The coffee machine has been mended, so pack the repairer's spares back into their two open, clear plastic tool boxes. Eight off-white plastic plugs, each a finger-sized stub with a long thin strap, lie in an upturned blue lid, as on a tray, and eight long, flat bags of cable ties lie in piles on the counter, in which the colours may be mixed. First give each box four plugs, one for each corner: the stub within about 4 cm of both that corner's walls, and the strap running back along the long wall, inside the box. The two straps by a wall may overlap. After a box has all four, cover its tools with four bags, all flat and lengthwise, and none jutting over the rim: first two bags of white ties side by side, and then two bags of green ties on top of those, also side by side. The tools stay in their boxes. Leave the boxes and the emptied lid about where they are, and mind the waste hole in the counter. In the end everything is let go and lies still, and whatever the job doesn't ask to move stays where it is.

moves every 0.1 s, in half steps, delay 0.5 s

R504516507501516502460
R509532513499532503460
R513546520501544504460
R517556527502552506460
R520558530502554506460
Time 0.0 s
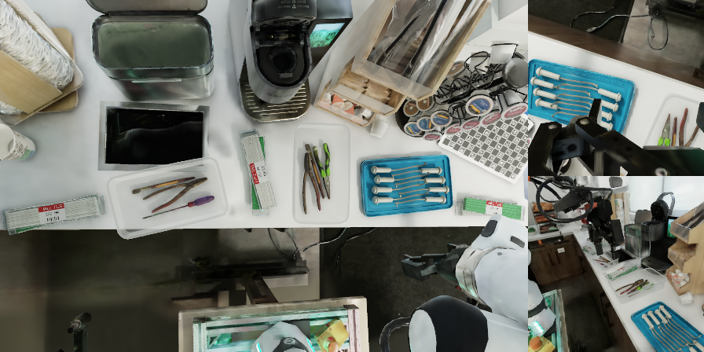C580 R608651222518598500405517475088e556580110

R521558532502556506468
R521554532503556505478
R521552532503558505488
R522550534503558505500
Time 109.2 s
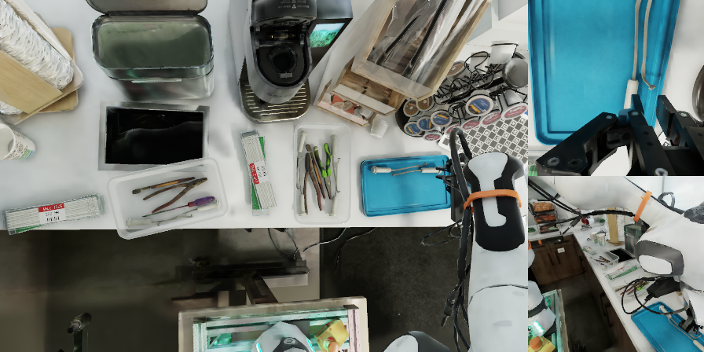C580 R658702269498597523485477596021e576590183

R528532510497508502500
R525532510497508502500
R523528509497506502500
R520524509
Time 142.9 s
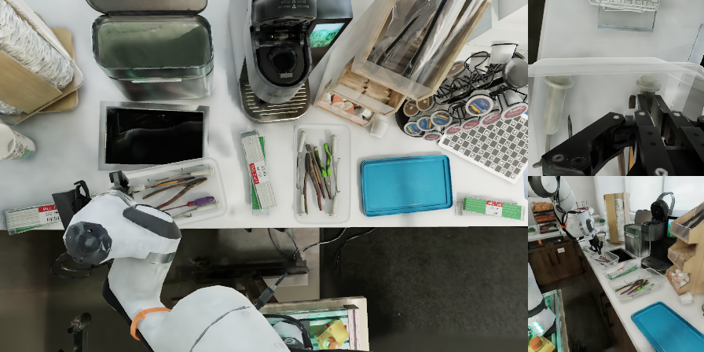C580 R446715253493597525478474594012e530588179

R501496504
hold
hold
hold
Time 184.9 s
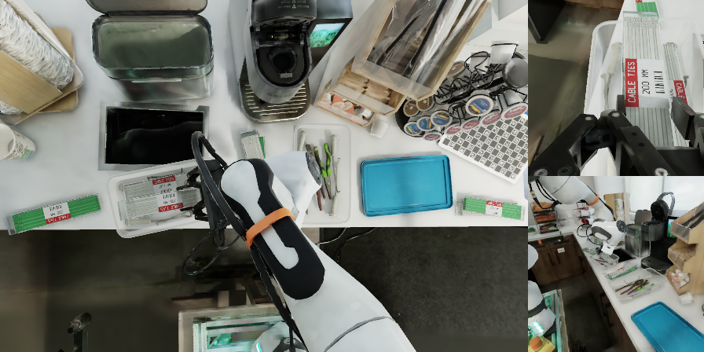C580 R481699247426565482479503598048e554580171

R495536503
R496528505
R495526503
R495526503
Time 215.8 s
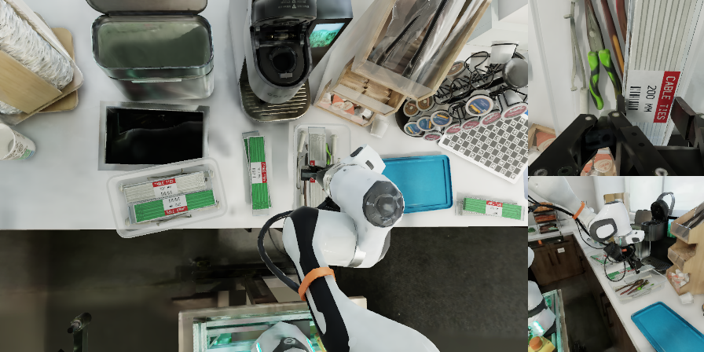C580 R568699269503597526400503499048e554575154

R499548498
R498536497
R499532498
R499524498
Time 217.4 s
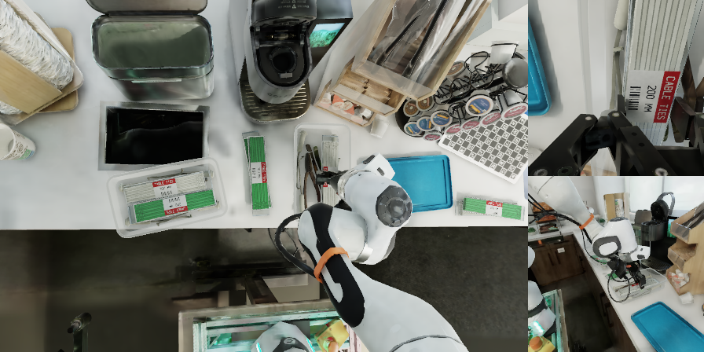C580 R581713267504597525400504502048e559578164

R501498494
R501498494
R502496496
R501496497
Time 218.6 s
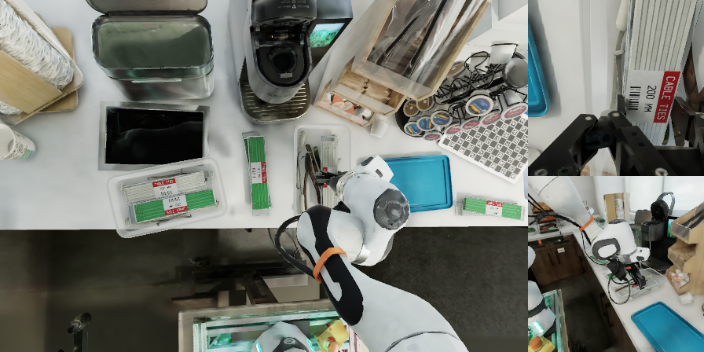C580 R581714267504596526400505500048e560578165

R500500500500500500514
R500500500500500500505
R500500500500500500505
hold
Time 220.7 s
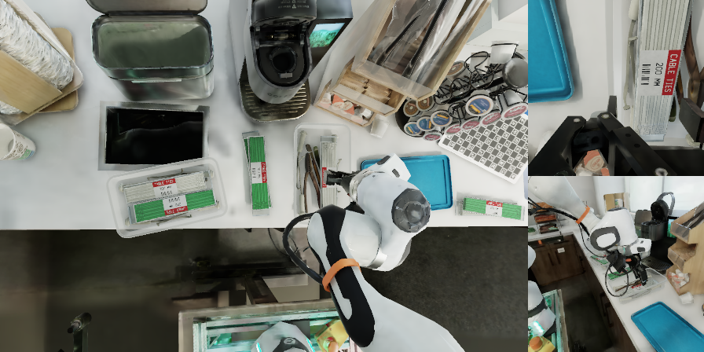C580 R586702266507596525400505507062e558576157

R595504495493536504500
R594508498492536505500
R594508498492536505500
R595508500492536505500
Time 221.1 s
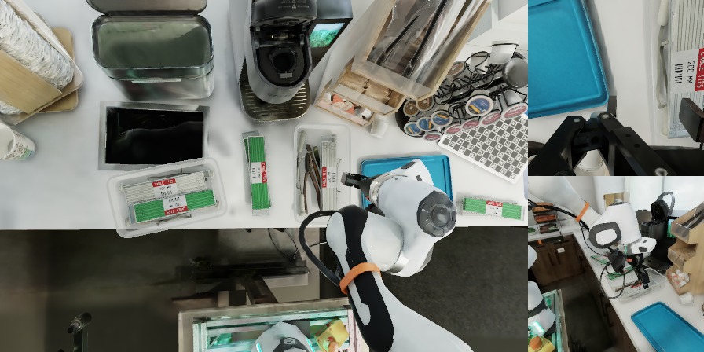C580 R597699263509597523402505520062e558575154

R597508499493536504500
R597508499493536504500
R597508499492536505500
R597508499492536505500
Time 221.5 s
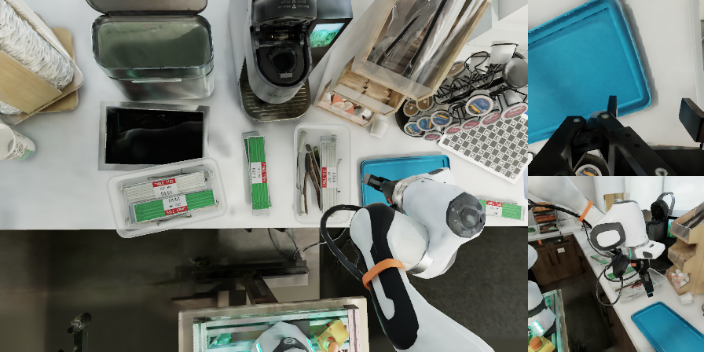C580 R612698259511598519408504538062e561576156

R597508499492534505500
R598510500494534506500
R598510500494536506500
R597510499494536506500
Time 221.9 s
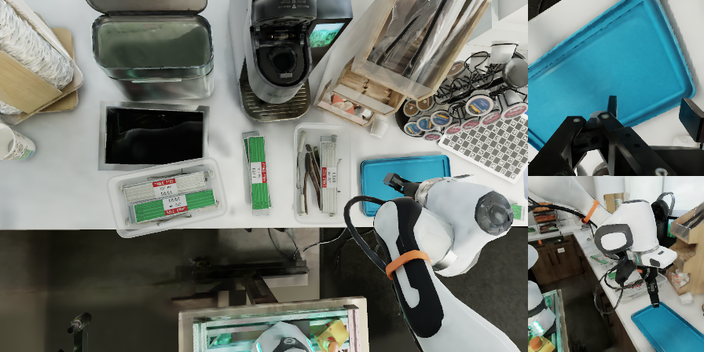C580 R624698257512598516414503551062e565577159

R595510500494536509500
R595510503495536508500
R596510504497536509500
R594510505497538509500
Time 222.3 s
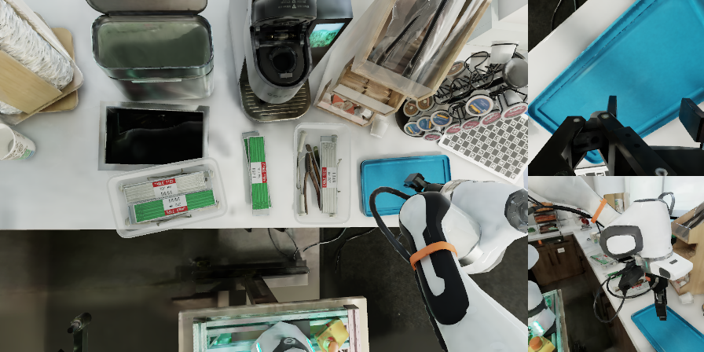C580 R638698255513598511423503564062e569579163

R594510505497538509500
R594510505497536509500
R595510507497536509500
R597512506498536508500
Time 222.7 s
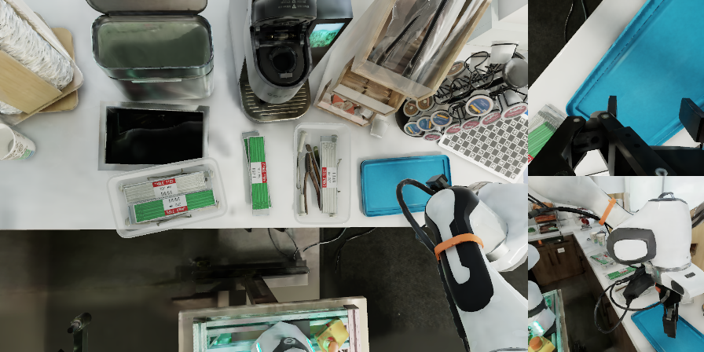C580 R652698252513599507435503576062e574581167

R597512506498536508500
R597512506499536510500
R595510507499536510500
R598510508499536510500
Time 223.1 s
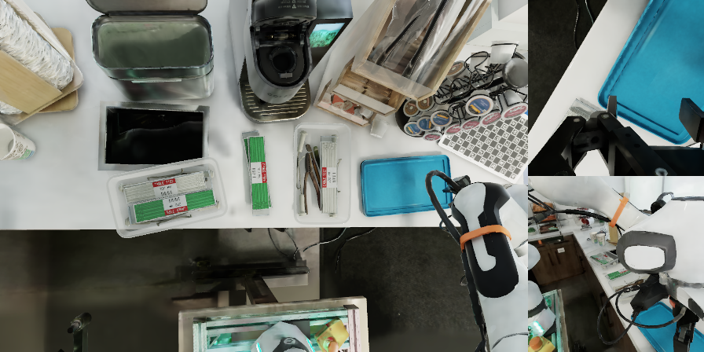C580 R667698249511599504450502587062e580586172

R598510510498536508500
R598512510498536508500
R599512512498534508500
R599514512500534507500
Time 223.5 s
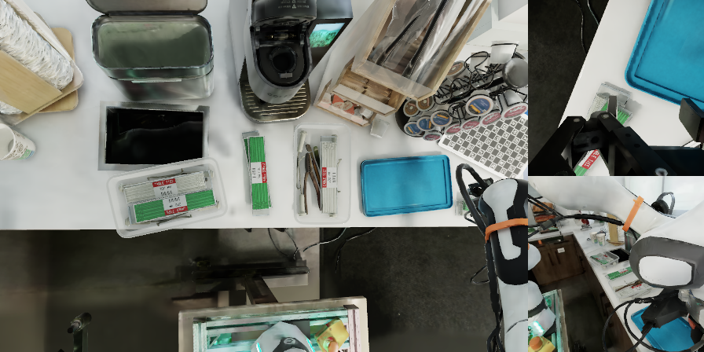C580 R680698246509600502465501594062e587591176

R599514512500534507500
R571514518500526507500
R565516520500522507500
R559516521502522506500
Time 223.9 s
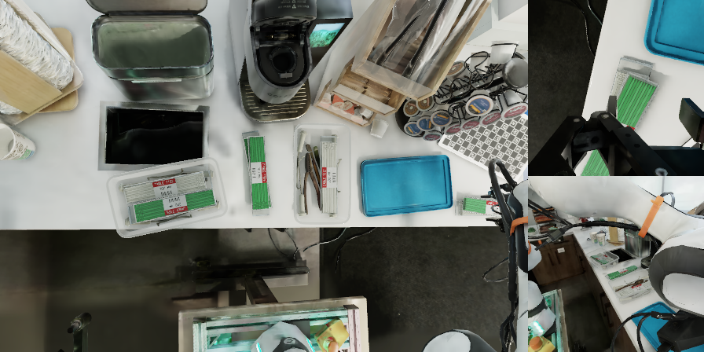C580 R692698244506600501480501598062e594597179

R558516519501522504500
R544514519501516504500
R538516521501514504500
R531516523501512504500
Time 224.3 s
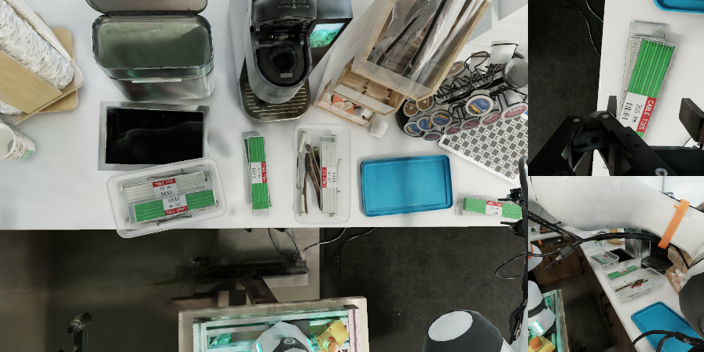C580 R705699242504600500494500600062e602605182

R529516522501512504500
R526516521501510504500
R523516521502510503500
R520516520501508502500
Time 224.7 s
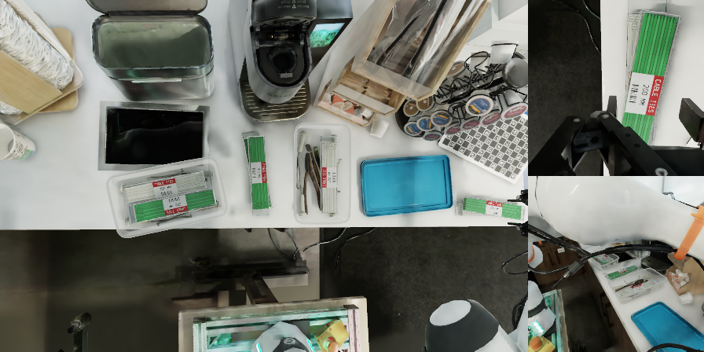C580 R712700241503600500503500600062e608613183

R518516520501508502500
R516514521501508504500
R509512521501506504500
R505510523
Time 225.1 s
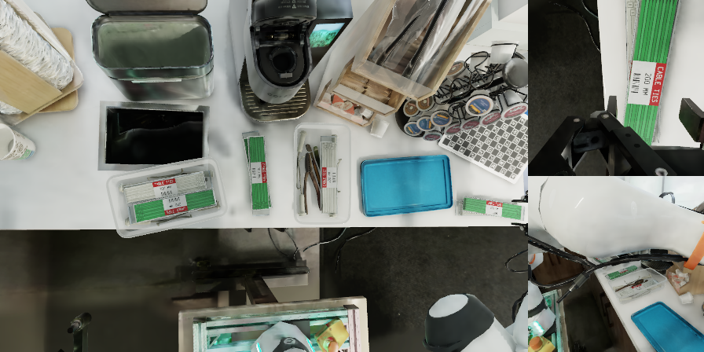C580 R716701241501600500508500600062e611618183

R501510523
R496510524
R494508523
R494508523
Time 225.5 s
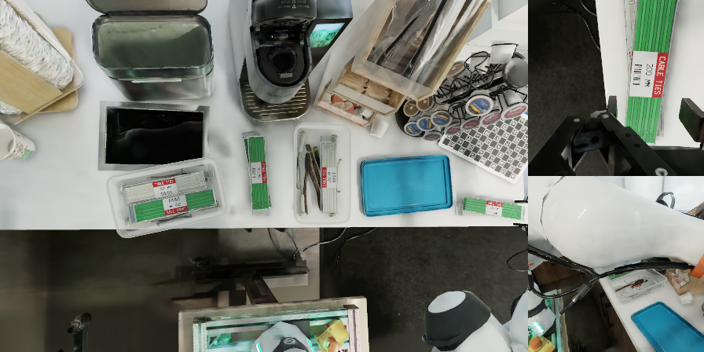C580 R719702240501600500512500599062e614622183

R498506518
R500502514
R503500508
R501498504
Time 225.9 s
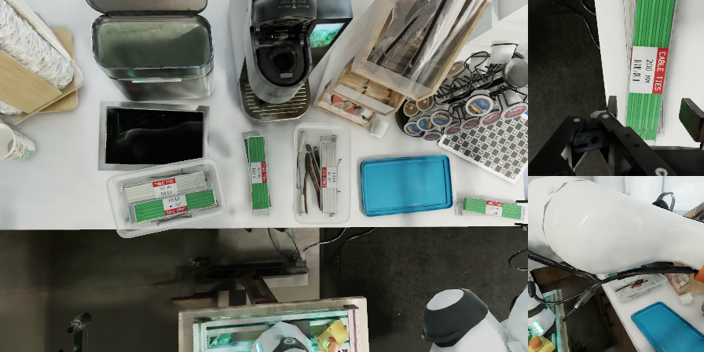C580 R720702240501600500512500599062e615625183

hold
hold
R498498497
R498498497
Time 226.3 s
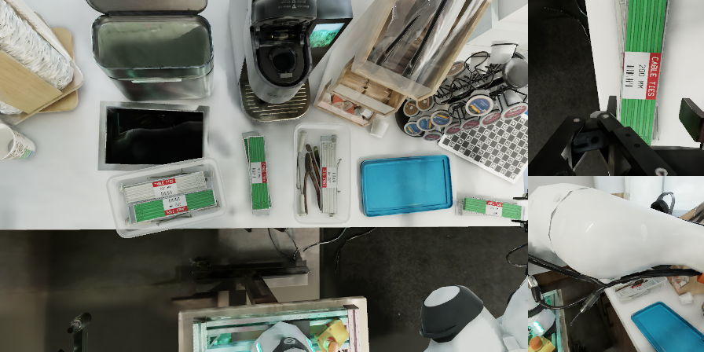C580 R720703243499600500513500599062e616628184

hold
hold
hold
hold
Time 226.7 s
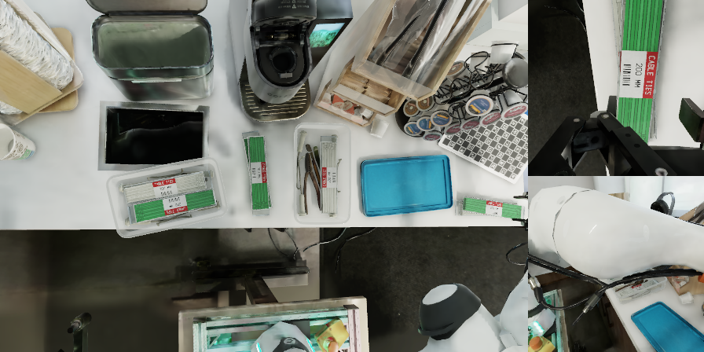C580 R720703243500600500513500599062e616628185

hold
hold
hold
hold
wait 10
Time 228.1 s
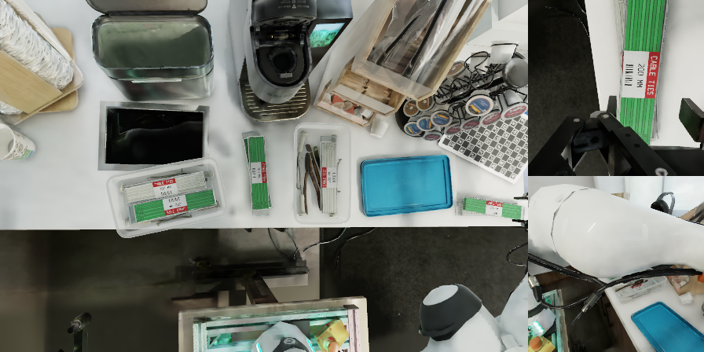C580 R720703243500600500513500599062e616628184

hold
R504526499
R506546498
R506548498
R508552502
R509550503
R512546504
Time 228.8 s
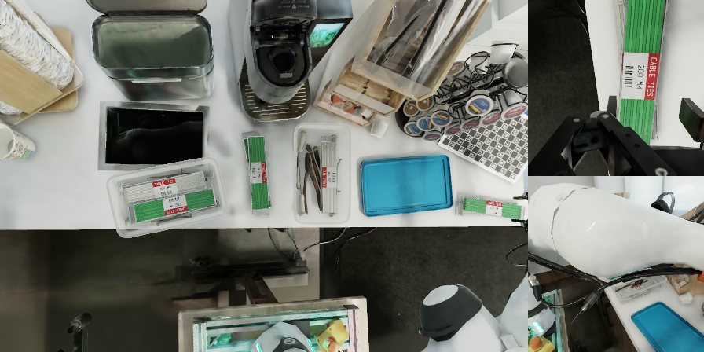C580 R719703243499600500513500599062e616628185

R512542504
R512538507
R512534507
R512528507
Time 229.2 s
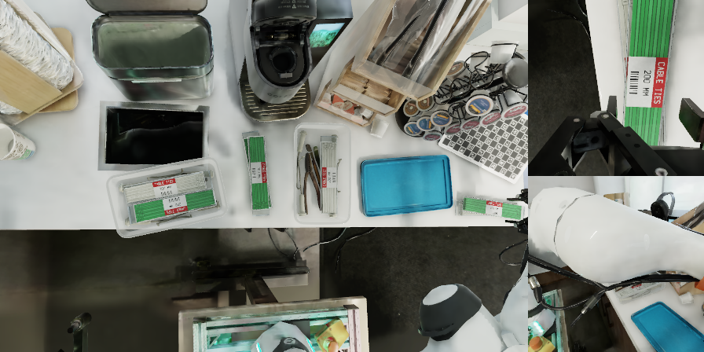C580 R719709242499600499514501599062e616628185

R512528507
R512528507
R512526507
R512522507
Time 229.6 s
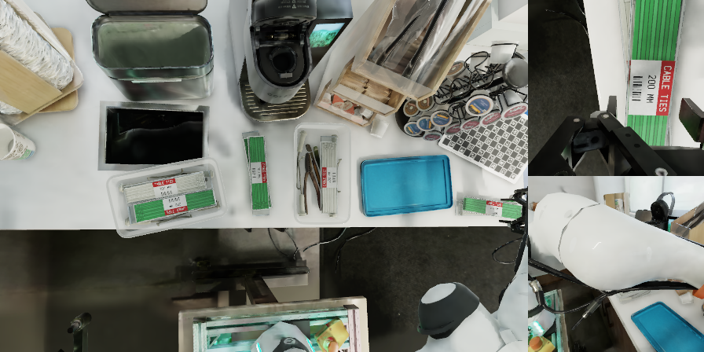C580 R719714242499600499514501599062e616629185

R512518507
R512514507
R512512507
R510510505
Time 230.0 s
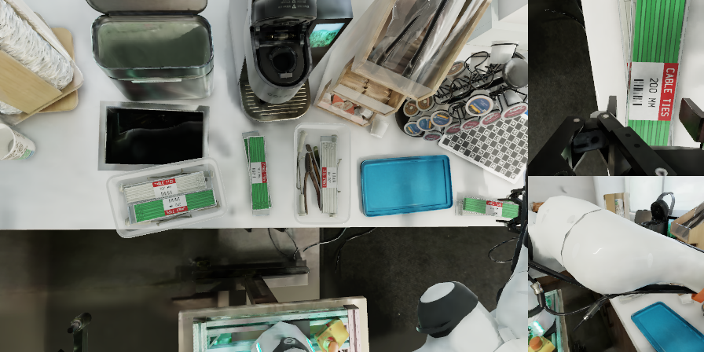C580 R719716242499600499515501599062e616630185

R508508505
R507502503
R507498503
R506496501502500499460
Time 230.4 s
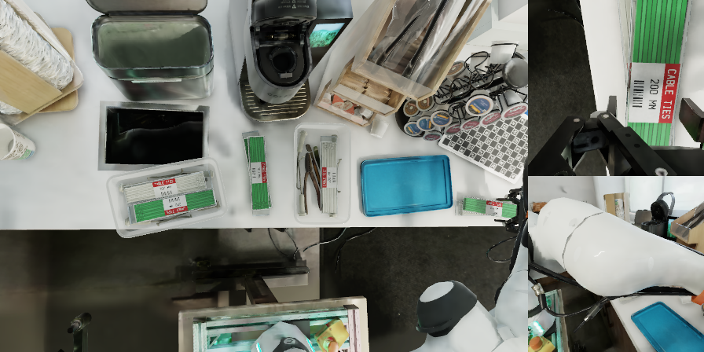C580 R719717242499600500514500599062e616631185

R503498501502502499460
R502498499500502500460
R501500497500502500460
R501500497500502500460
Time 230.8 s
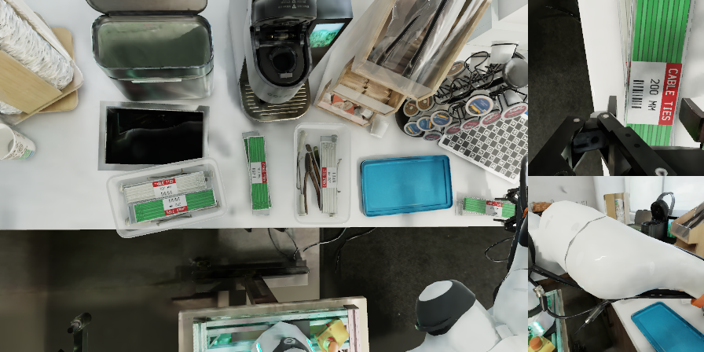C580 R720719242500600500513500599062e616631186

R501500497500500500460
hold
hold
hold
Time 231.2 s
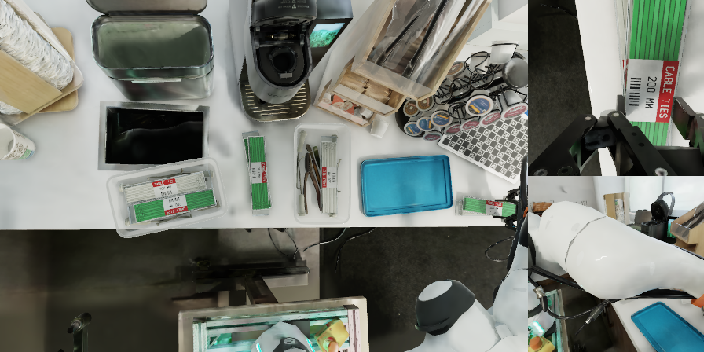C580 R720718243500600500513500599048e616632186

hold
R500480500
R500462500
R496420501
R487384499
R455386496498496504490
R428400492498496504490
R407426489495496503490
R385456484493494504490
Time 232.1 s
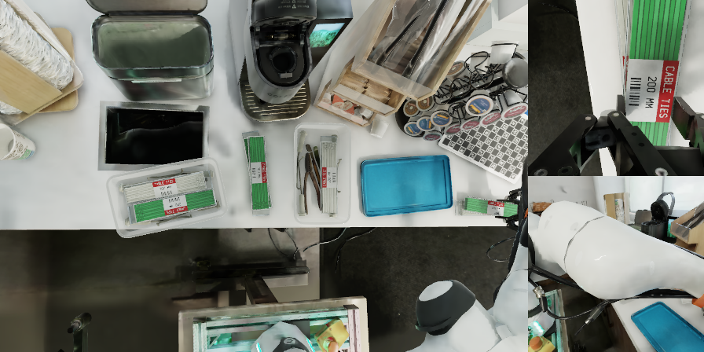C580 R721716243501600501513499599048e616630185

R376476483492494503490
R373488478494494502490
R373492473494496502490
R371492470494496502490
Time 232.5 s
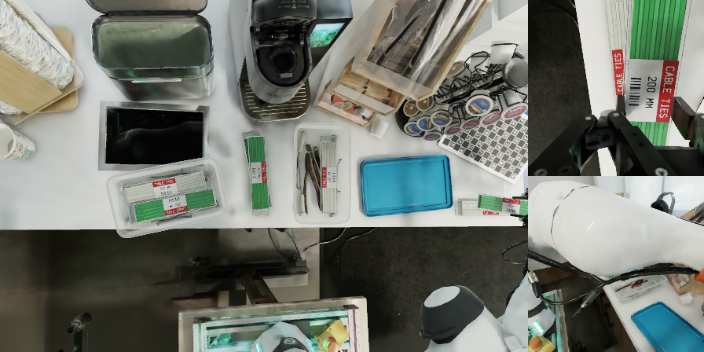C580 R719703245502600504512496599048e614624185

R374488468496498501490
R375488469
R375488469494500499490
R376488471
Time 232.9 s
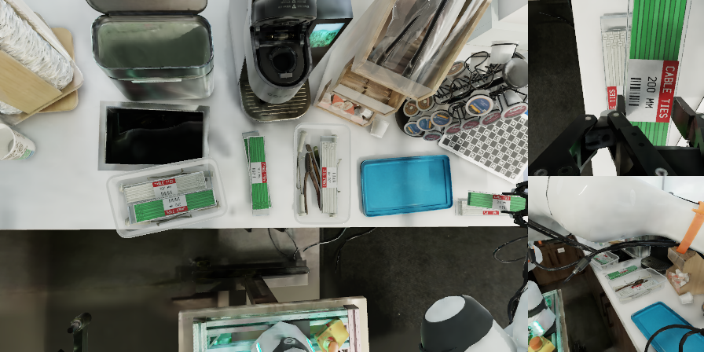C580 R704700248500600503508497600048e603610184

R376488471496498498490
R377488473
R380490470497498499490
R380490470
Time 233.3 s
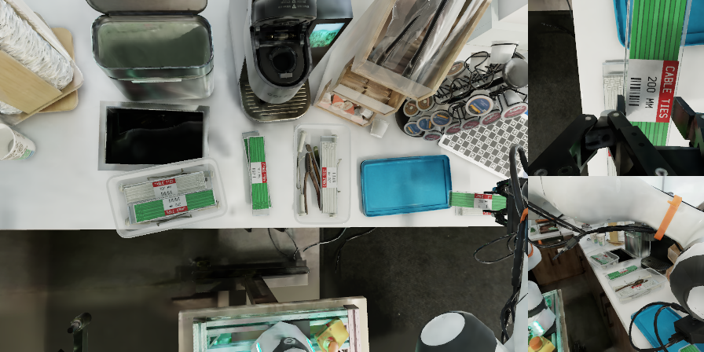C580 R689700248499600503506497600048e594599182

R382490472497498499490
R383490474
R382490477498498497490
R380490478
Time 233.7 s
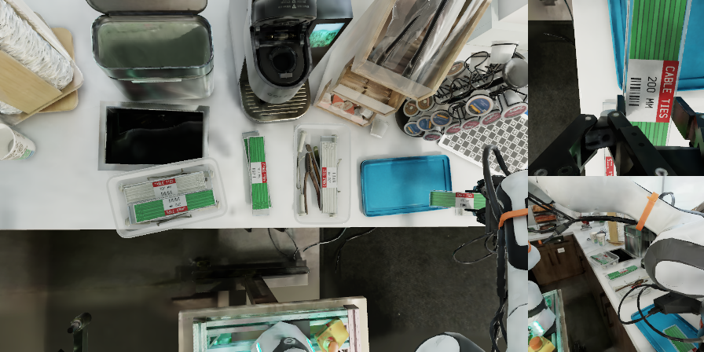C580 R676700249500600502504498600048e587593179

R382490477499498498490
R380492478
R382492477499498498490
R385492477
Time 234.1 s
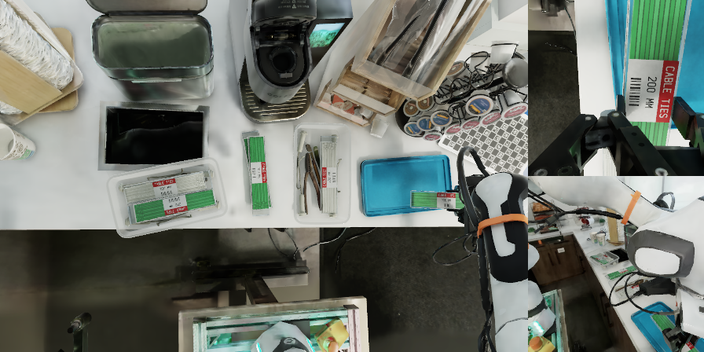C580 R661699249499600502502499600048e580587175

R386492479499496498490
R386492479
R389492479
R388494478501498497490
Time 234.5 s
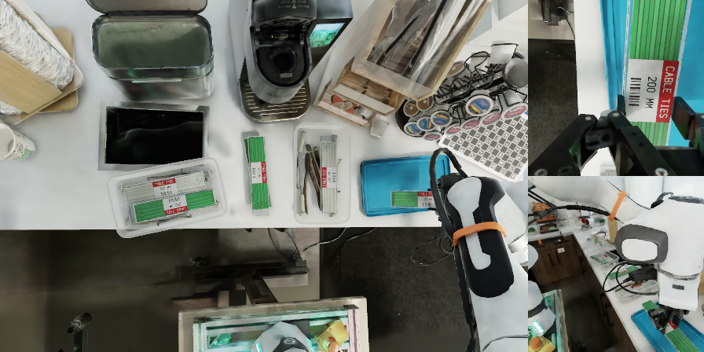C580 R646699249499600501500499600048e574582169

R388494478
R390494478501496497490
R390494478
R390494478
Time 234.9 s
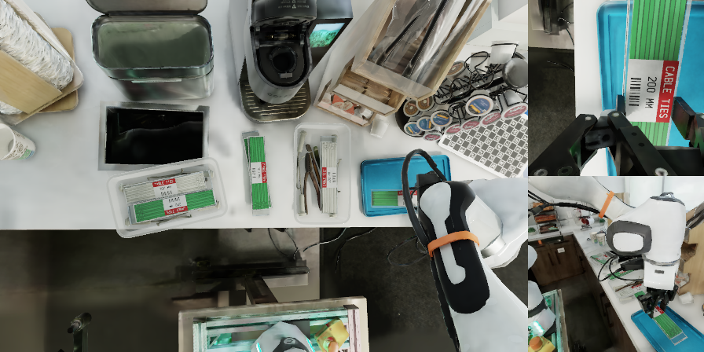C580 R632699250499600501498499600048e569579164

R395494478501498497490
R394496476499496496490
R394496476
R397496477
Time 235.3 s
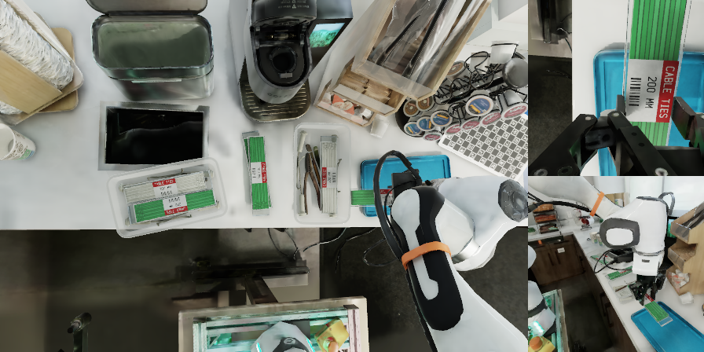C580 R615699251499600501495498600048e564577159

R398496478501498497490
R398496478
R400496479501498497490
R400496479501498497490
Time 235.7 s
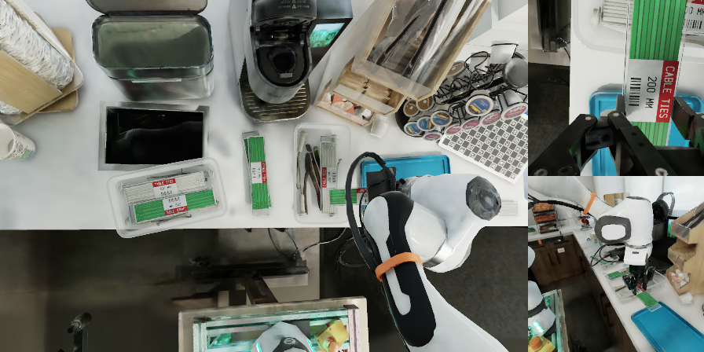C580 R602699252499600501493498600048e561576155

R399498480501496497490
R401498481
R400498479
R400498479499498498490
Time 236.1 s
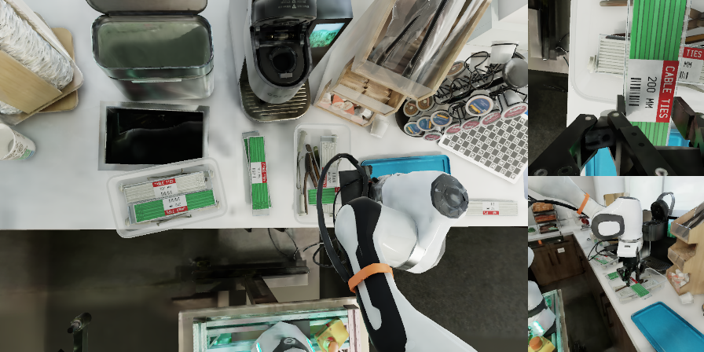C580 R587698252499600501491498600048e558575152

R403498480
R401498481500498500490
R401498481
R403498480500500500490
